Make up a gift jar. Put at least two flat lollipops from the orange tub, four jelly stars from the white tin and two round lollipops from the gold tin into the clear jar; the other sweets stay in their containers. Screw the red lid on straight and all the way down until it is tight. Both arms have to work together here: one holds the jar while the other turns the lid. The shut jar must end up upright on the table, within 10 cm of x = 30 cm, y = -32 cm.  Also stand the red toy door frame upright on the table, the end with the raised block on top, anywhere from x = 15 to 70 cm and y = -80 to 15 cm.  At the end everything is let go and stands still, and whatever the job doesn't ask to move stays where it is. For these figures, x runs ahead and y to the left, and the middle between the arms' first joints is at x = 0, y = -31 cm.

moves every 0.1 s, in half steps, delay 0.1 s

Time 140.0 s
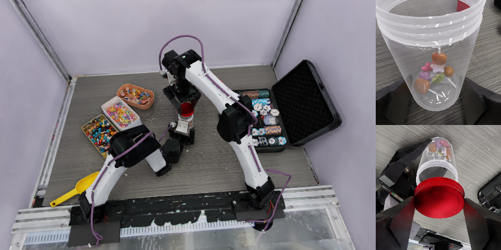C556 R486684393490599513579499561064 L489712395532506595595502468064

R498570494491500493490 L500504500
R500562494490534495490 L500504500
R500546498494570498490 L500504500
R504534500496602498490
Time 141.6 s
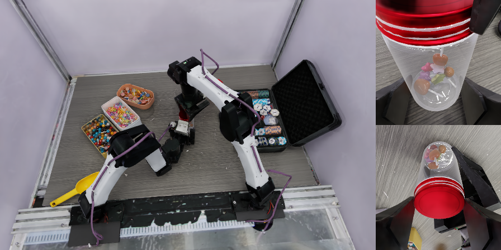C556 R487693394512599508558500419064 L490711395534506594594501466065

R503500490496540502490 L494504500
R501500490496532502490 L492504501
R501500490496528502490 L492504501
R501500492496526502490 L492504501
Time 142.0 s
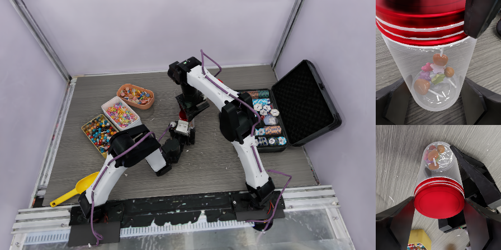C556 R487693394513599506549499413064 L490711395535506594594501465065

R500500494498524502490 L492504501
R500500494498522502490 L492504501
R500500496498518502490 L492504501
R500500496498514502490 L492504501
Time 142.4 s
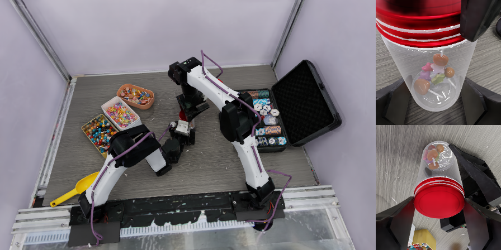C556 R487693393513599505543499410064 L490711395535506594594501465065

R500500498498510500490 L492504501
R500500498498506500490 L492504501
L492504501
L492504501
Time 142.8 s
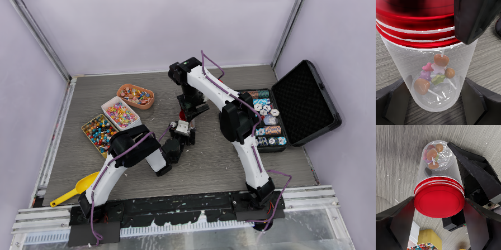C556 R488693393513599504538499407064 L490711394535506593594501465065

L492502501
L494502502
L494502502
L496502502
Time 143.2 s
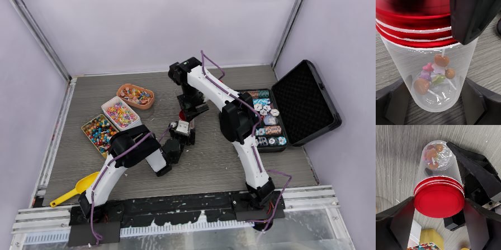C556 R487693393513599504536499407064 L490711394534506594594502466065

hold
hold
hold
R502500504496454506519
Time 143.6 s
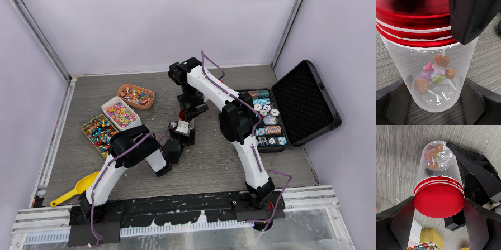C556 R487693393512599504536499407064 L490711394533506594594502467065

R502500506491414513519
R502500506489376511518
R501506508493352507500 L514502497498510498490
R496518504498338500500 L516502495498512498490
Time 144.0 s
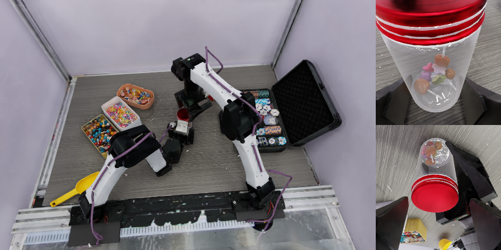C556 R486690394504600503560500420082 L487712395528506596596503472065

R496526500498332496500 L516502495498512498490
R496522500500328496500 L516500495498512498490
R492518499502326496500 L514500495498510498490
R492518497502326496500 L514502495498508500490
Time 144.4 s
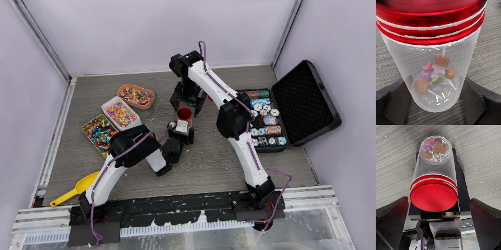C556 R486690394500600503597501474082 L487712395529506596596503471064

R494518498502326496500 L513502493498508500490
R498518502502368496500 L513500493498506500490
R500518506504408496500 L511502493
R499518510504444496500 L509500493
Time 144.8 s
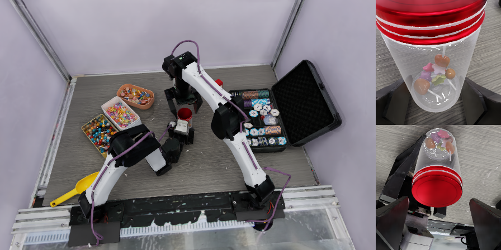C556 R486690391498600502593501538082 L488712396530506595595503470064

R497518512504462498500 L506498497
R495518512504472498500 L504500496
R493518511504476498500 L504500496
R493518511504480498500
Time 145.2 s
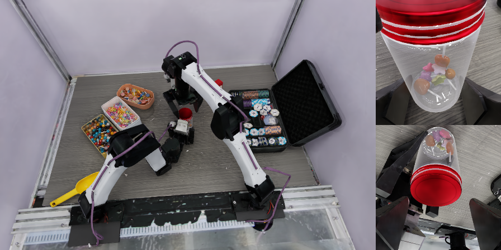C556 R487690391498600502587501549082 L488712396531506595595503469064

R493516509504484498500
R495514510504490498500
R497508508
R502504506
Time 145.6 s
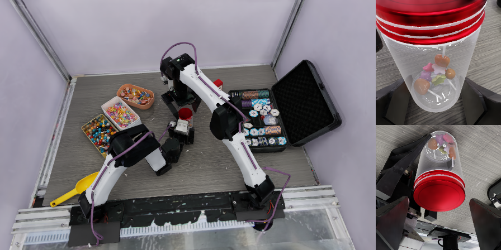C556 R485692391498600502583501555082 L488712396531507595595503469064

R504502502
R504502500
hold
R502496500
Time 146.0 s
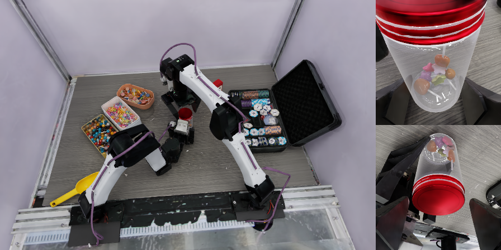C556 R486693392499600502583500556082 L488712396531507595595502469064

R500494500
R500494500
R500494500
R500494500
R500494500
R500494500500502502460
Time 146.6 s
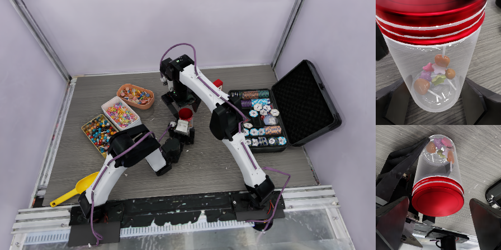C556 R486693392499600503583499556082 L489712395532507595595502468064

R500494500500502502460
R500494500500500502460
R502494500500500500460
R502494502500500502460
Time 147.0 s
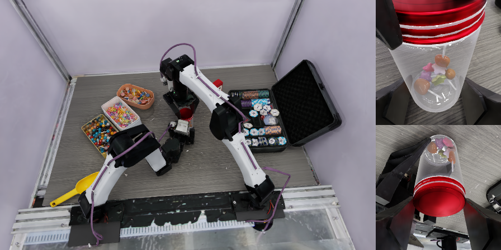C556 R485693392499600502583500556064 L489712395532507595595502468064

R500494502502500502460
R498500502502524502490
R496506500502546502490
R500506500500570500490
R496506500502590502490 L494500502
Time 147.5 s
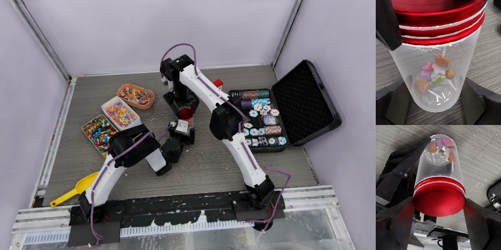C556 R486693391500600502585499553064 L490712395534507594594502466064

R490504503504604504490 L490500503
R489504507503614506490 L484502505502490502490
R485504515505596508490 L479502506502488502490
R484506519507572511490 L475504508500486502490
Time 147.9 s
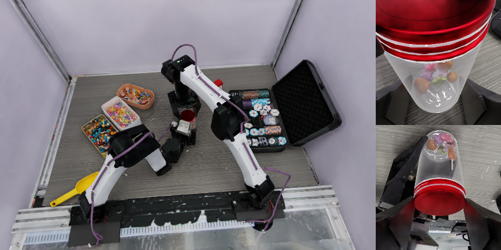C556 R487693389505600501596494526065 L492711394538507592592501462064

R482506521507554511490 L475504510500486502490
R482506519507542511490 L475504508500486502490
R482506519505536510490 L475504510500486502490
R483506517505530510490 L473504510500486502490
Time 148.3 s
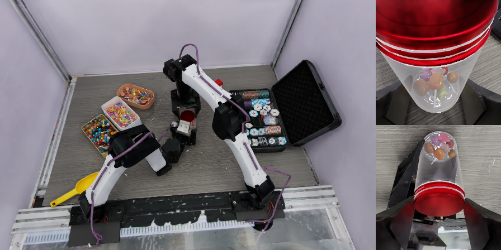C556 R487693390506600501599494512064 L492711394538506592592501461064

R483506517505528510490 L475504510500486502490
R483506517505522508490 L475506508500486502490
R483506515503518508490 L475504508500486502490
R483506513503512506490 L475504508500486502490
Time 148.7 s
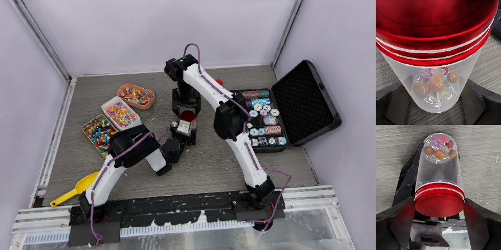C556 R487693390505600502600495504064 L492711394538506592592501461064

R483506511503506506490 L475504508500486502490
R485506511503504506490 L477504508500488502490
R485506509504502504490 L477504508500488502490
R485506509504502504490 L481504507500490502490
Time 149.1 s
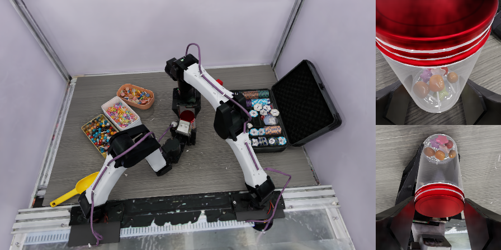C556 R487693391504600502600496499064 L492711394537506593593501463064

R487506509 L484504505500492502490
R487506509 L486504505500492502490
R487506509 L486504503500492502490
R487506509 L486504503500492502490
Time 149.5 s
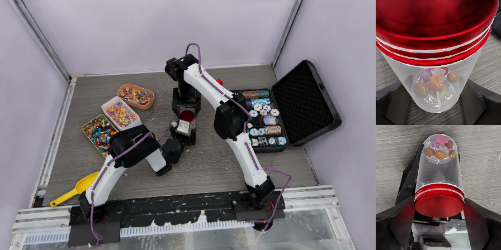C556 R487693391504600502600496499064 L491711394537506593593501463064

R489506509 L488504503500494502490
R489506509 L490504503
R491506507 L492504503
R493506507 L494504502
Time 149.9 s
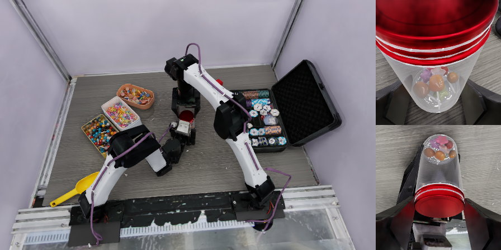C556 R486693391503600502600497499064 L490711394534506594594502465064

R493506507 L496504502
R494506505 L496504502
R496506506 L498502502
R496506506
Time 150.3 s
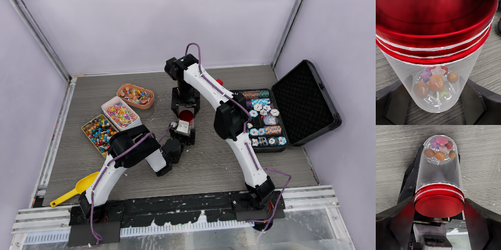C556 R486693391502600503600498499064 L490711394533507594594502467064

R498506504
R500506502 L504502500
R500506500 L506502500
R502506500 L506502500
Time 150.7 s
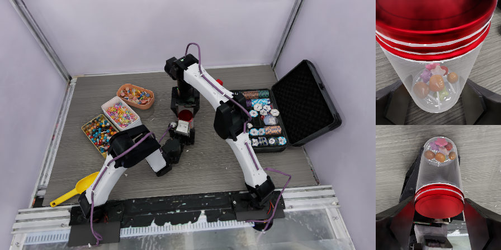C556 R485693392501600504600499498064 L489711394532507595595503468064

R502506498 L506502500
R502506498 L508502501
R502506498 L508502499
R502506496 L508502499
R502506496 L508500499
R502504496 L508500499
R501506488498522498490 L508500499
R502506480498546498490 L508500499
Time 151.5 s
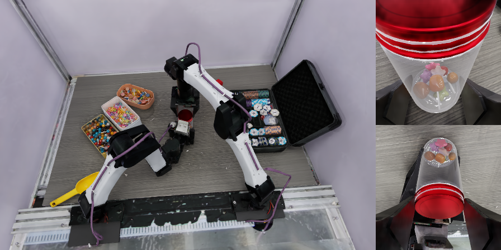C556 R485693392501600504600499498064 L489712395531507595595503468064

R502506480496568500490 L508500499
R503506482494582498490 L508500499
R503506482492588499490 L508502499
R502506476490586501490 L508502499
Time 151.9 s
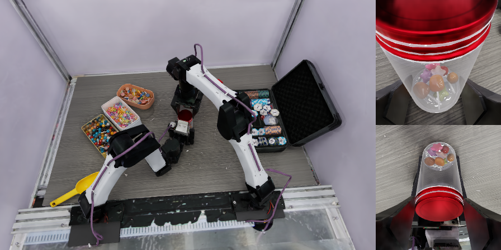C556 R486693394503600508596500470064 L489711395532506594595502468064

R502504476490568501490 L508502499
R498504476488542501490 L508502499
R496504480490522501490 L510502499
R494504475490506501460 L512502497500506502490
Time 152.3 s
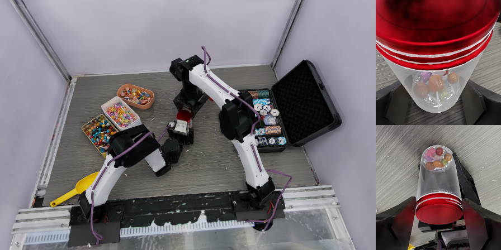C556 R487693395505600507581500441062 L488711395531506595595501469064

R494504473490498501460 L516502495500506502490
R494504473490494501460 L516502495500508504490
R494504471490492501460 L516502495500508504490
R492504471490492501490 L516500495500508504490
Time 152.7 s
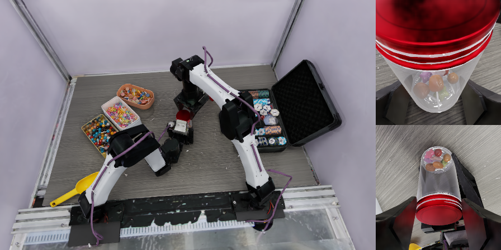C556 R487693395505600507578501437061 L487711395530506595595500470064

R494504471490492501490 L516500495502508504490
R494504471490492501490 L516500497500506504490
R492504471490490501490 L514500497500506502490
R492504471490490501490 L514500497500506502490
R492504471490490501490 L512500499500506502490
R492504471490490501525 L514500497500506502490
R492504471490490501525 L514500497500506502490
R492504471490490501524 L514500497500506502490
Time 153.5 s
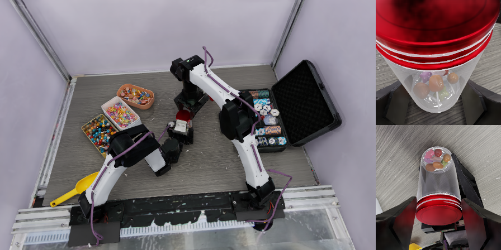C556 R486693395503600507576502435071 L487711395530506595595501470064

R507498464486482495500 L512500497500506502490
R511496463487478493500 L510500497
R513494465489478493500 L510500497
R516492473491480493500 L510500497
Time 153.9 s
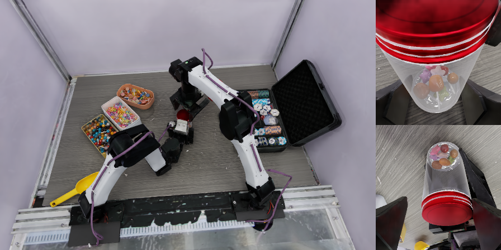C556 R483695395501600506575503434085 L487711396530506595595502470064

R522490482495484492500 L508500497
R523490490497488492500 L508500497
R518490497500492494500 L506500497
R514490503502494496500 L506500497
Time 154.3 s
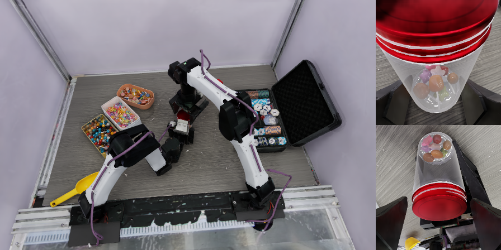C556 R484695391503600501579499439085 L488711396530507595595503470064

R509492509 L506500497
R505492510 L504500496
R501494508 L504500496
R502496506 L504500498
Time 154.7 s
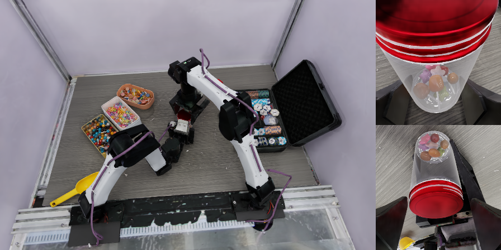C556 R485694390503600501581498441085 L488711396531507595595503469064

hold
hold
hold
hold
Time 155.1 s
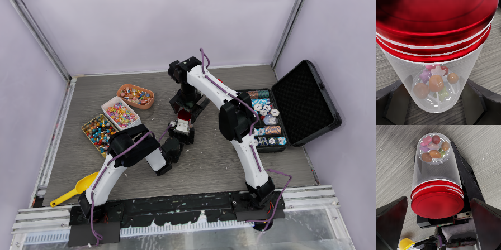C556 R485694391504600502581498441085 L488711395531507595595503468064

R496496502
R496494502
R496494502
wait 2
R500504498
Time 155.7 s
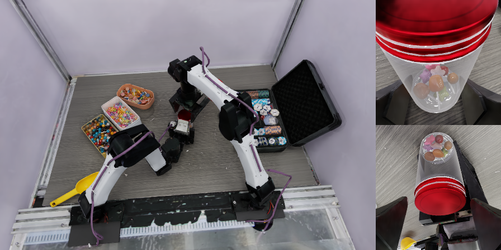C556 R484692392503600504581500441085 L488711395531507595595503468064

R500504498
hold
R500506500
R500506500
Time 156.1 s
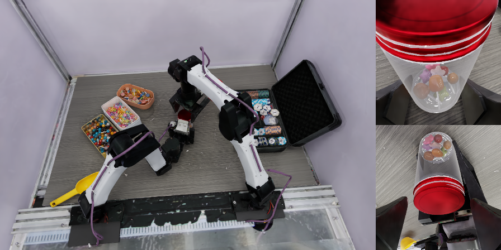C556 R485692391503600503581499441085 L488711395531507595595503468064

R500506500
R500504500
hold
hold
hold
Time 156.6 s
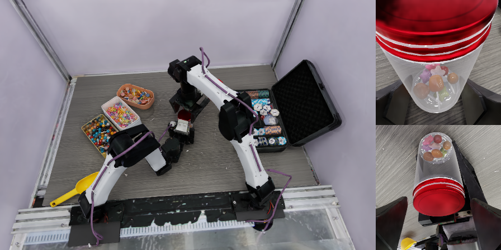C556 R485693391504600503581498441085 L488711395531507595595502468064

hold
hold
R498498500500500502460
R498498500500500502460
R498498500500500502460
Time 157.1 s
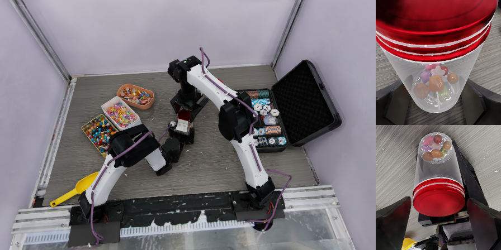C556 R485693391504600503581498441070 L488711395531507595595502468064

R498500498500500502460
R498498498500500502460
R498500498500500502460
R500502500500516500490
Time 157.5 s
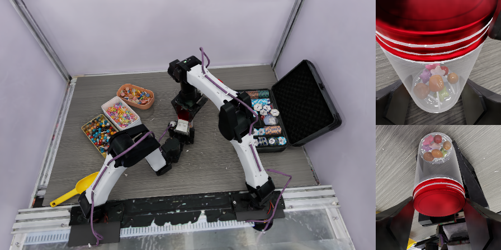C556 R485693391504600503580498441064 L488711395531507595595502468064

R500506500500532500490
R500504498500548500490
R500504498500562502490
R498504498500558502490 L494500500
R496504502500550504490 L488500503502494502490
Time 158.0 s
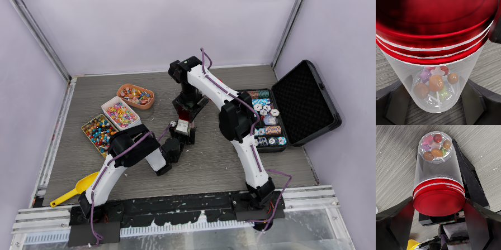C556 R486693390506600502576497435065 L491711395536506593593500464064

R493504507502544504490 L482502505502490506490
R491504507502540504490 L482502505502490506490
R491504507502538504490 L481502507502490506490
R493504507502536504490 L479502506502490506490
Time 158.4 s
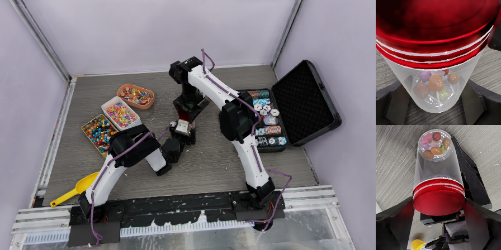C556 R486693390506600501573496431065 L491711394537506593593499463064

R493504509502534504490 L479502506502490506490
R493504511502530502490 L479502506501490508490
R493504511502524502490 L479502506501490508490
R495504512504518502490 L479502506501490508490
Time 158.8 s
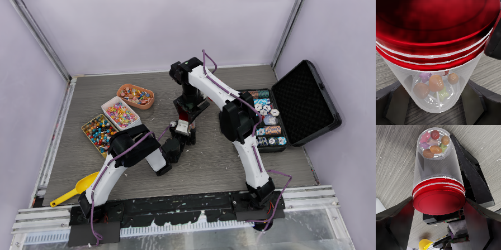C556 R486693389505600500566496425065 L491711394537506593593498463064

R495504512504512502490 L479502506501490508490
R495504512504506502490 L479502506501490508490
R497504512 L479502506501490508490
R495504512 L479502506501490508490
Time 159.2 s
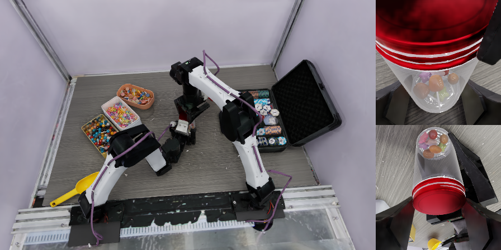C556 R486693389505600499561496421064 L491711394537506593593498463064

R495504512 L482502505501490508490
R495504510 L482502505502490506490
R495504510 L484502505502492506490
R497504510 L486500505502494504490
